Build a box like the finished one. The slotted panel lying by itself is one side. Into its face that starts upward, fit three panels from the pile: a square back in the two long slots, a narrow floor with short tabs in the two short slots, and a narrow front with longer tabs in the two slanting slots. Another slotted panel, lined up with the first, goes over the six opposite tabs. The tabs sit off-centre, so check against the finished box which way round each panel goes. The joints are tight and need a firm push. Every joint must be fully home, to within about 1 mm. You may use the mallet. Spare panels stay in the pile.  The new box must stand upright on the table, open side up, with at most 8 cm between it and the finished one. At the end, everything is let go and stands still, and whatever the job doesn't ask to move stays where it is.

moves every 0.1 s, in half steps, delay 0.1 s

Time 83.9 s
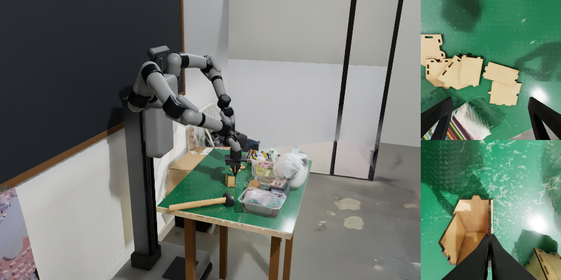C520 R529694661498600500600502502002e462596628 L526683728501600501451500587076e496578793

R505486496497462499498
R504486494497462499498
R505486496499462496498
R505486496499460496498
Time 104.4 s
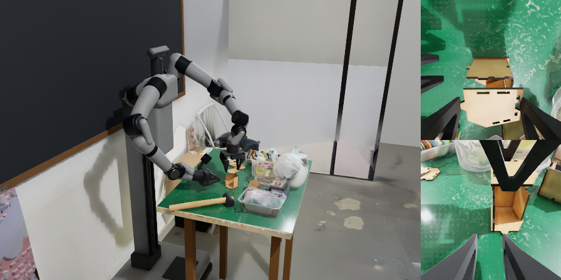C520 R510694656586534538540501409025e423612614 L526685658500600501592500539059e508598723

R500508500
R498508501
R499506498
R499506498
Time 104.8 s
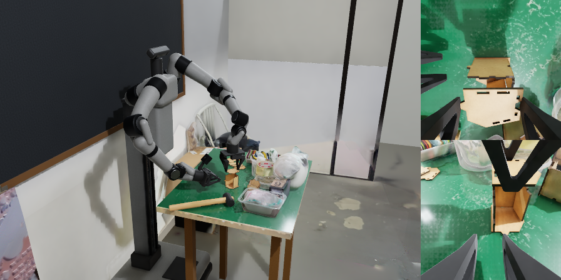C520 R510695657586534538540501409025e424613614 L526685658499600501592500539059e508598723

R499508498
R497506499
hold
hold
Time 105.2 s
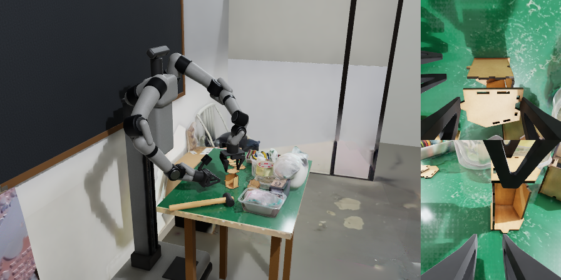C520 R510695656586535538540500409025e424613615 L526685658499600501592500539059e508598723

hold
L500506500
L500508500
L498512501
L501512502
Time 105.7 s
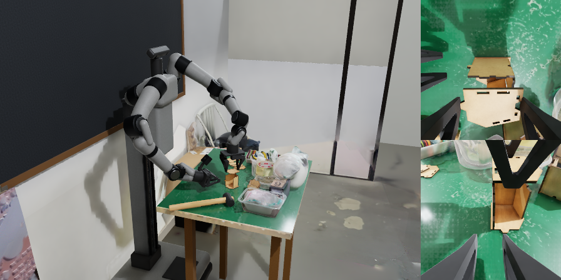C520 R510695656586535538541500409025e424613615 L526685658499600501592500539059e508598723

L499514503
L499514503
L498510501
L499510503e497492497
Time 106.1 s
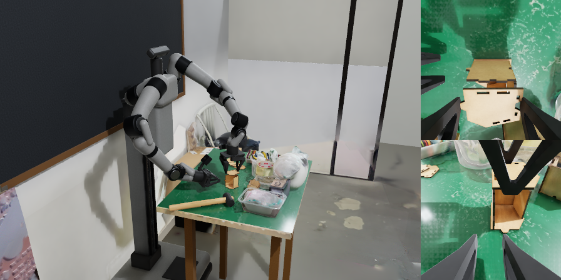C520 R510696656586535538541500409025e424613615 L525687658499600501592500539059e508599723

L501510502e497492497
L503504501
L502500495
L500500496
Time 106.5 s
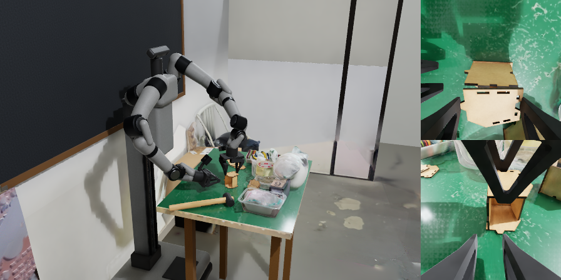C520 R510696656586535538541500409025e424613615 L525689659499600502592500539059e507599722

hold
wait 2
L501500502497506499490
L500500504497510499490
L494500507500510500490
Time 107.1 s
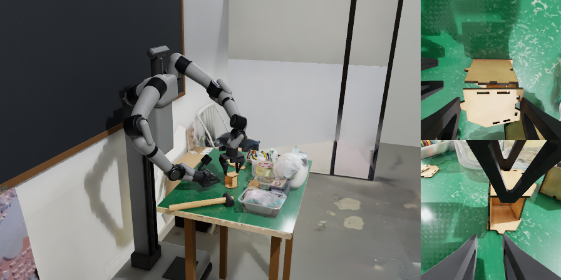C520 R510696656586535538541500409025e424613615 L525689658499600500593500537059e507599722

L502506510
L501506508
L500506504
L498508505
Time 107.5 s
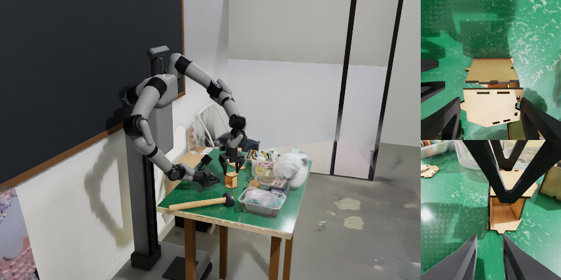C520 R510696656586535538541500409025e424613615 L525689658500600500594500534059e508599722

L498508507
L500506506
L500504506
L500504506
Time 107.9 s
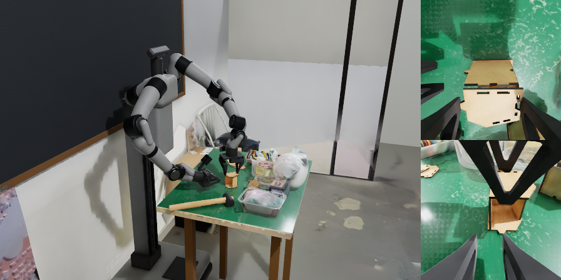C520 R510696656586535538541500409025e424613615 L525689658500600500594500534059e508599722

L500502504
L500502504
L499502503
hold
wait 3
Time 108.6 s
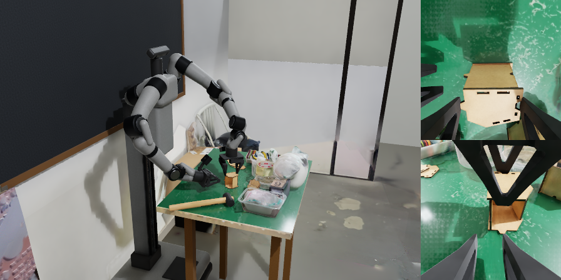C520 R510696656586535538541500409025e424613615 L525690659500600500594500534059e508599722

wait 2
L501498497500498500490
L501500497
L499504498
L499506498
L499508498
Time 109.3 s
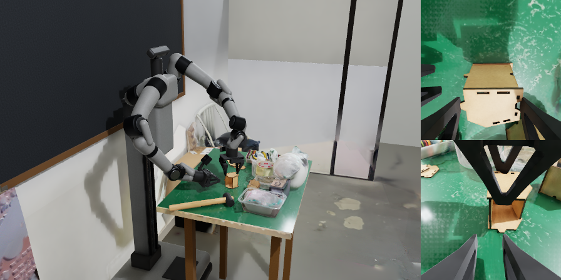C520 R510696656586535538541500409025e424613615 L525690659500600501594500535059e508599722

L499508496
L497506499
L497506499
L497506499
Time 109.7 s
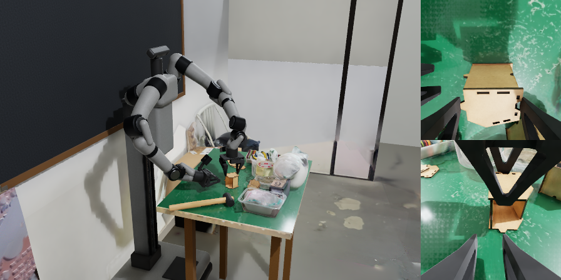C520 R510696656586535538541500409025e424613615 L525690658500600501594499534059e507600722

L498506501
L498504501
L498506501
L498504501
L498504501
L498504501
L496504501
L497504499
L497504499
L498504501
L503504501
L502506499
L500510500
L501510502
L501506502
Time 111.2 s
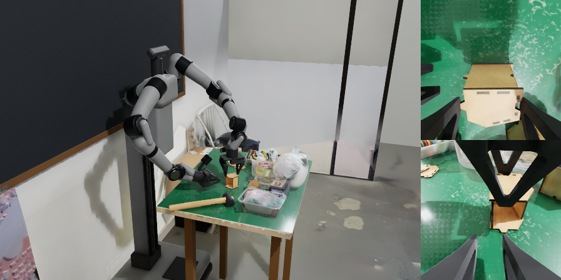C520 R510696656586535538541500409025e424613615 L525691658500600501594500534059e507600721

L501506502
L501506502
L501506502
L501506502
L501506502
L501506502
L501506502
L501506502
L501506502
L501506502
L499506503
L499504503
L498500501
L498500501500500500518
L498500501500500500518
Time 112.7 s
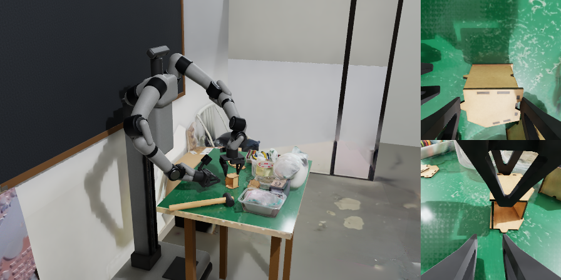C520 R510696656586535538541500409025e424613615 L525691658500600501594500534061e507600721

L500500500500500500514
hold
hold
hold
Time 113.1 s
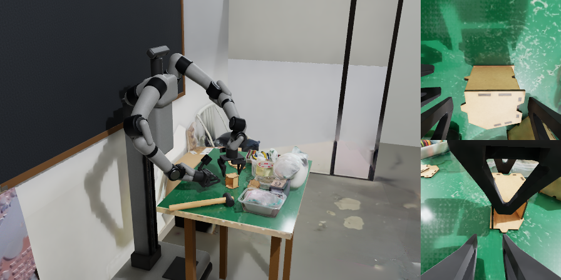C520 R510696656586535538541500409025e424613615 L525691658500600501594500534076e507600721

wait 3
R505500502 L500490500500500500476
R508502504500502500500 L500482500500500500476
R515504505499504498500 L502476506499500498511
R519504506 L504474516501500497518
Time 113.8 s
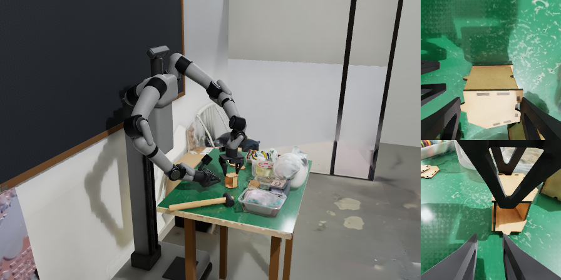C520 R511696657586534538540500409025e424614615 L525689658499600500594501535061e508599722

R519506506502504499500 L504474522502500499513
R517506506502506499500e495522504 L506478523
R515506505e493522505 L506482528e506472521
R508504510 L504486533e507472525
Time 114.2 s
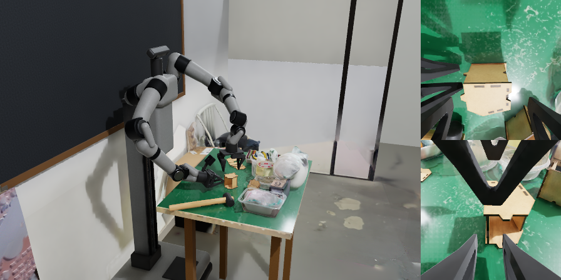C520 R515696657587533536538499407025e425617616 L525685661499600500594500535075e509595726

R508504510 L504486528
R512500510502502499500 L506486528
R515500507 L505488530
R515502505 L505488532
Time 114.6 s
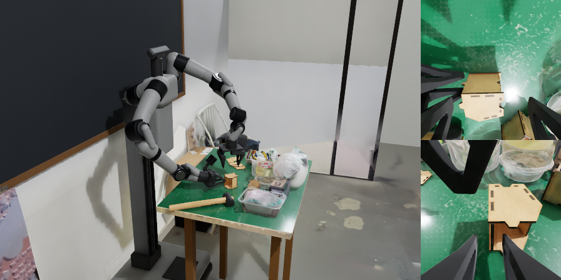C520 R517697659587533536538501407025e425619616 L524682667499600501594501534075e511591731

R511502502500504500500 L505490524
R507502502e491514503 L505492526
R506502500e488516502 L503492526
R501502508 L504494533
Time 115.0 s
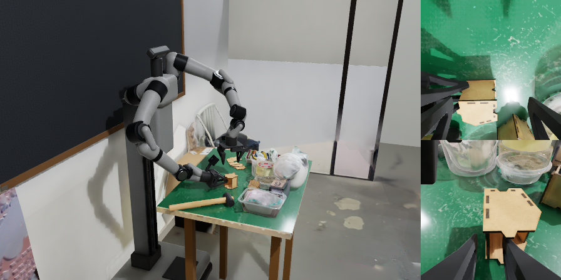C520 R520697659588533534536500407025e425621617 L525680672499600501594501534075e512589736

R499504509 L505494532
R503502508 L504494533
R506500504 L503492531
R506500504 L503492531
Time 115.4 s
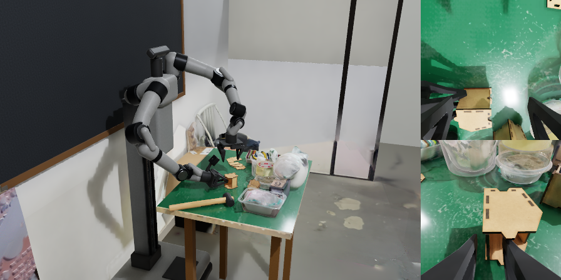C520 R520698659588533534535500407025e425622617 L525679678499600501594500534075e512586742

R508498505 L504494528
R506496504e490510502 L502494529
R503496503e488510502 L500494530
R497500510 L501492532
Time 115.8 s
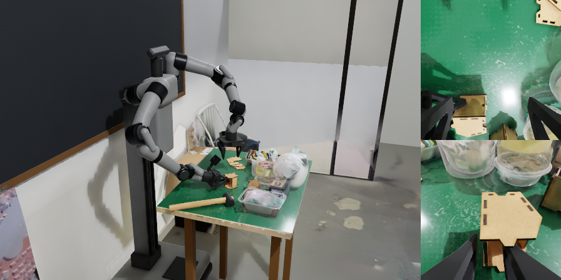C520 R522697659589532533535500406025e424623617 L525678683500600501594500534075e513584747

R492506507 L503492531
R497502503 L503494531
L503494531
L501494532
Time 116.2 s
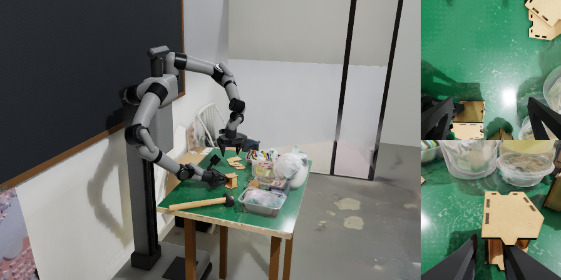C520 R521697660588533534536501407025e423624617 L525677689499600501594500535075e512582752

Re488508502 L501492527
Re486510503 L502494529
R497502503 L502492529e497498533
R495506504 L501494532e496498536
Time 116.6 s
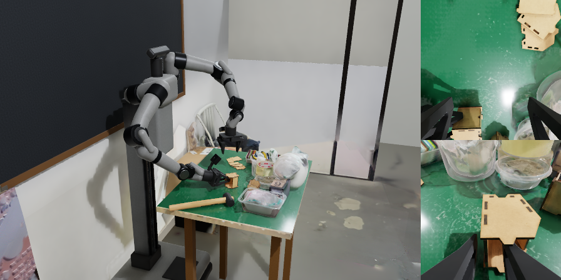C520 R522697660588532534536500407025e422625617 L525676695499600501594500535075e512580757

L503492531
L501496532
L500494530
L500496528
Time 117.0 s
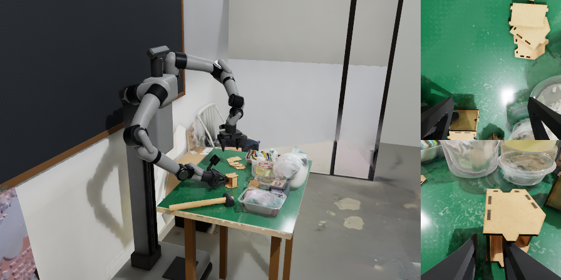C520 R521698661588533534536501407025e422625618 L526674700500600500594500535075e511580763

R502496499 L499496526
Re486510503 L499496520
Re486510503 L498496518
R495504504 L500496517
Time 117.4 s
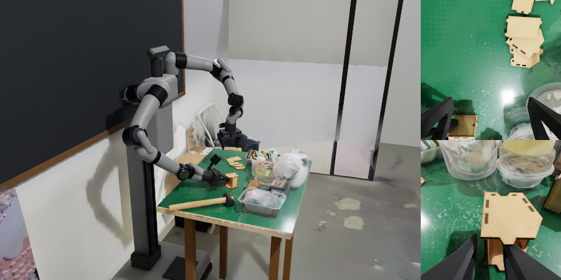C520 R522697660588532534536500407025e421626618 L525674704499600501594500535075e510579766

R494504502 L500496517
R505496496 L500496517
R504496494 L499496515
L500496513
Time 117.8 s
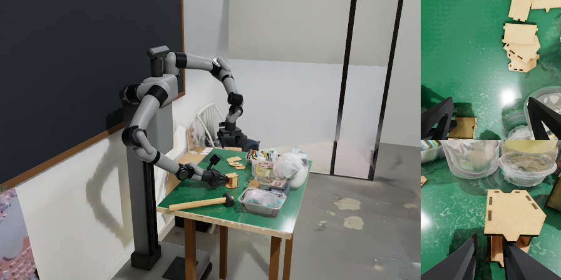C520 R521697661588533534536501407025e420626618 L525673707499600501594500535075e509578769

L499496513
Re487512505 L498498511
Re486512503 L500498511
R497504503 L500498511
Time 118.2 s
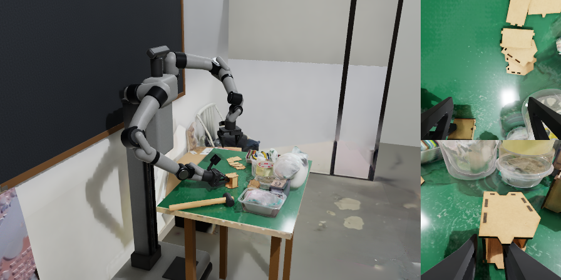C520 R522697660588532534535500407025e419627618 L526673709499600501594500535075e508577770

R495506504 L498496511
L498496511
R504496499 L500498511
L500498513
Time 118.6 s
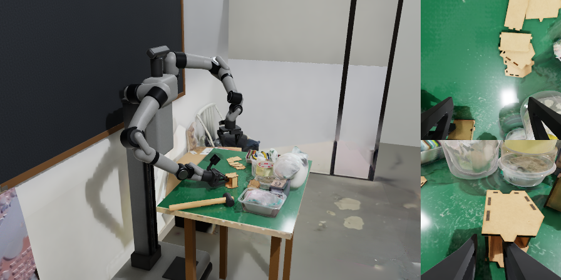C520 R521697661588533534536501407025e419628618 L525672711499600501594500535075e508577772

L500498511
L498498507
R500500500499500498475e491508503 L499498503
R500500500500500500475e491508503
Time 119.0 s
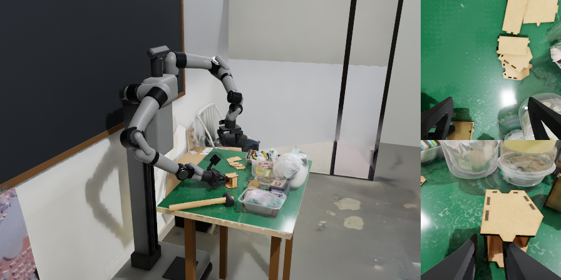C520 R521697660588533534536500407020e418628618 L526672713499600501594500535075e507576773

R496502501501500502487
hold
hold
hold
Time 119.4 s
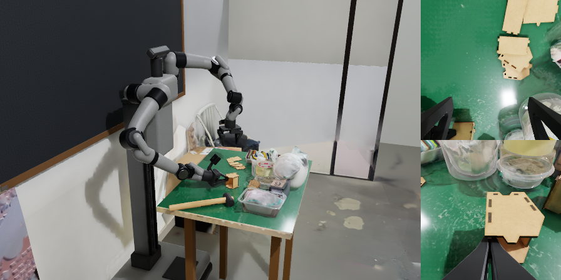C520 R521697660588532534536500407002e417629619 L526672713499600501594500535075e507576773

hold
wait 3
R500496500
R500492500
R502476499
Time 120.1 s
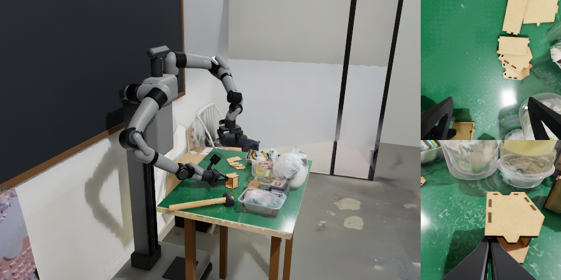C520 R521697660588533534536500407002e417628618 L526672713499600501594500535075e507576773

R504460499
R507454495494498502499
R513456489487496505499
R514468486479490512499
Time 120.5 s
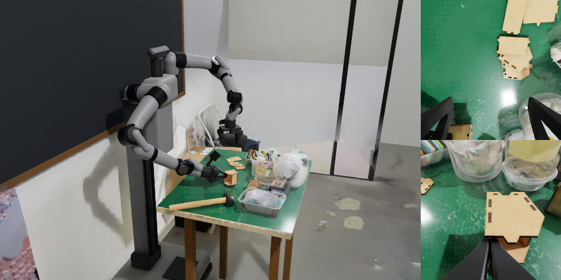C520 R520692661586537536539500408002e417623616 L526672713499600501594500535075e507576773

R514476486476488517499
R514480486475486520499e510468488
R516482492475484518499e514476491
R514486493475484518499
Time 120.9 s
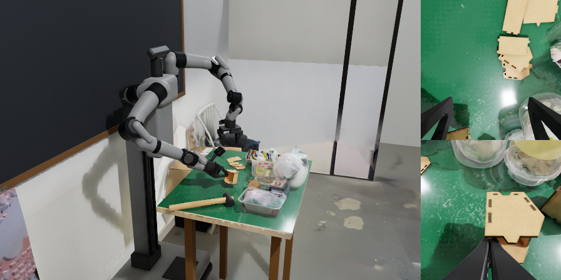C520 R521691659575555535547491412002e419616613 L525672713499600501594500535075e507576773

R513488495475482520499
R518480498476482517499
R521478499476482515499
R518482498475482518499
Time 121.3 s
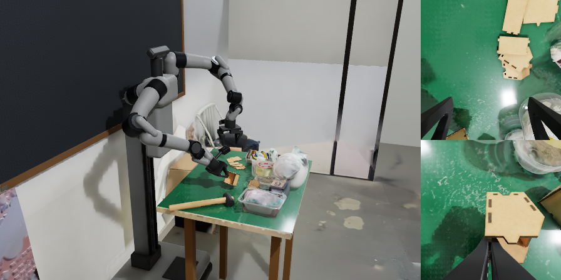C520 R521691656560574531559486420002e424611612 L525672713499600501594500535075e507576773

R519482499475482518499
R522482496474482516499
R519486495475484518499
R518488491475484518499
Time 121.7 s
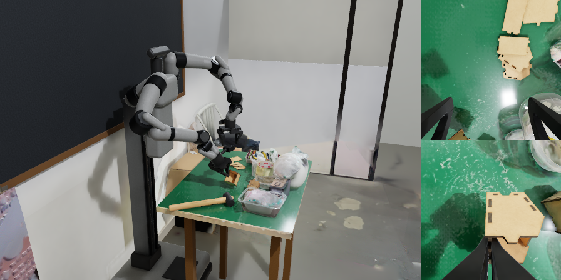C520 R521691655543587523571483431002e431609613 L525672713499600501594500535075e507576773

R522484496475482518499
R521484494475482518499
R522482496475482518499
R522482496475482518499
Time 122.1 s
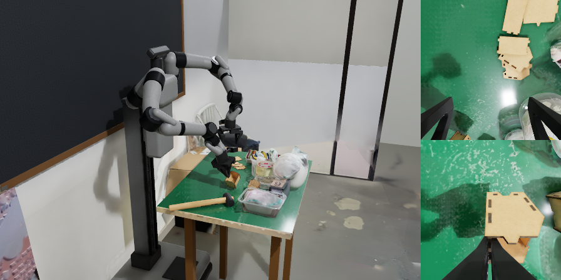C520 R521691653526596511580485443002e442606616 L525672713499600501594500535075e507576773

R524484495473482519499
R524484495473482519499
R524482495475480518499
R524482495475480518499
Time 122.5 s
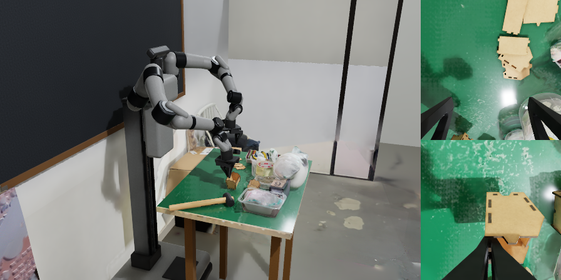C520 R522691651508600495589491455002e454600621 L525672713499600501594500535075e507576773

R523482494473482519499
R522484496475482518499
R523486500476482515499
R521494499481484511499
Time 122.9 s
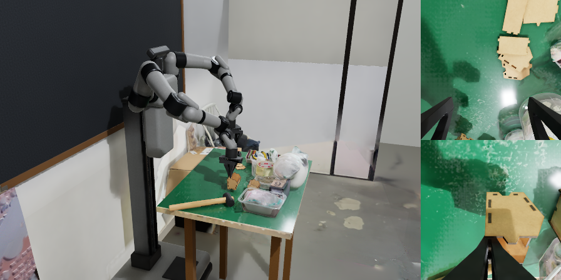C520 R523690649493597478594499466002e464594630 L525672713499600501594500535075e507576773

R518504504486486509499
R514510503493490505499
R512508504496494501499
R510508505
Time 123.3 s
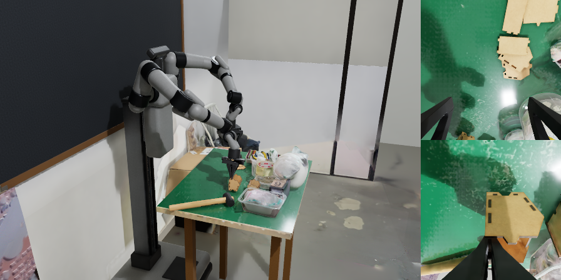C520 R525691649489594469596502471002e470593635 L525672713499600501594500535075e507576773

R508510504
R504508505
R506506504
R508508504
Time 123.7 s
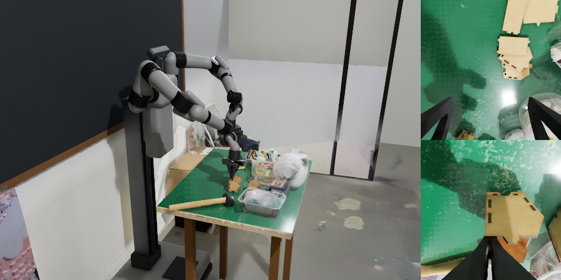C520 R525693649488594469596503471002e470594636 L525672713499600501594500535075e507576773

R510506503
R510502503
R510500503
R508500504
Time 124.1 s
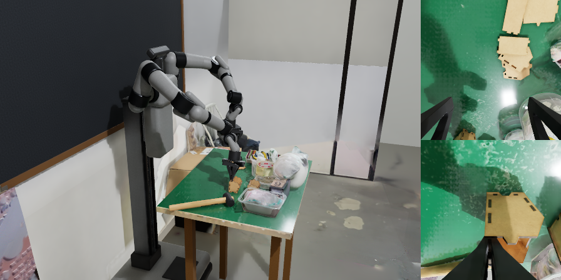C520 R525694649488594469596503471002e470595636 L525672713499600501594500535075e507576773

R508500504
R508500504
R505500502
hold
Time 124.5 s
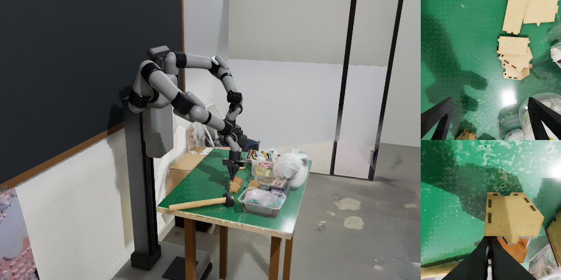C520 R525694649489594469596502472002e471595636 L525672713499600501594500535075e507576773

hold
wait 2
R500500500500500500517
R500500500500500500517
R500500500500500500514
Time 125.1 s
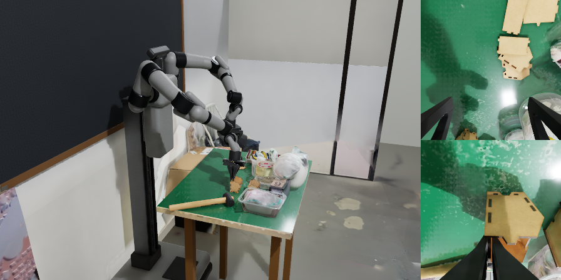C520 R526694649489594469596502473010e471595637 L525672713499600501594500535075e507576773

hold
hold
hold
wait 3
R500496500500500500483
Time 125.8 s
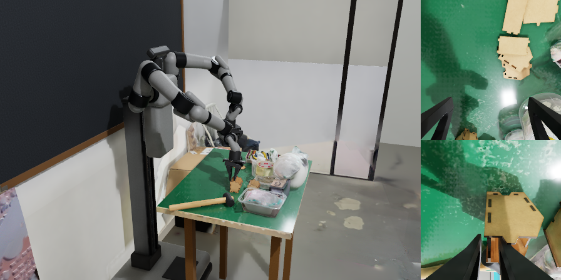C520 R526694649489594469596502473017e471595637 L525672713499600501594500535075e507576773

R501492502500500500483
R502482506500500500512
R502472506500502500517
R504454511499502498514
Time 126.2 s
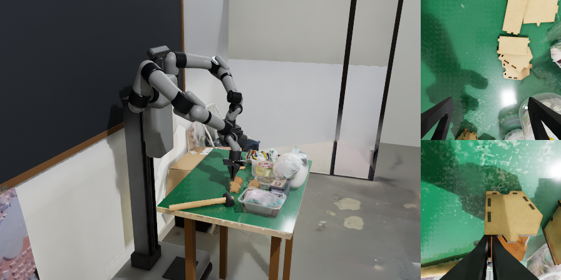C520 R526693649490594468596501473010e471594637 L525672713499600501594500535075e507576773

R501444515
R502440512
R502440506
R501462502
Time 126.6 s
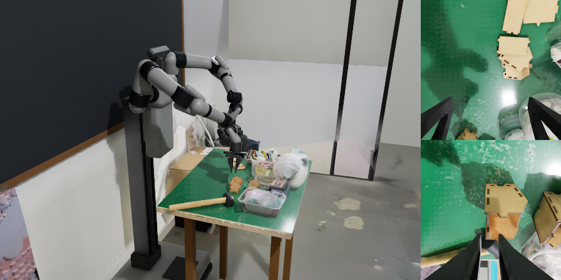C520 R527683652491594468597501474017e471588637 L525672713499600501594500535075e507576773

R498482501
R494496500
R494498500
R494498500
R494498502
R496498501
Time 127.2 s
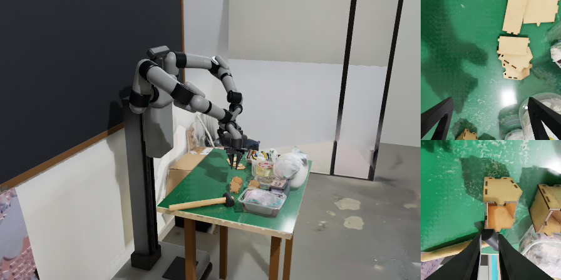C520 R528680652491594468596500473017e470586637 L525672713499600501594500535075e507576773

hold
hold
hold
hold
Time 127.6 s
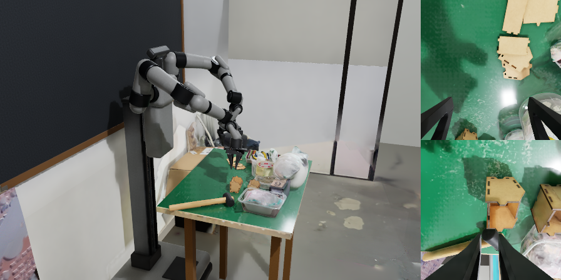C520 R527680652490594468596501473017e470586637 L525672713499600501594500535075e507576773

hold
hold
hold
hold
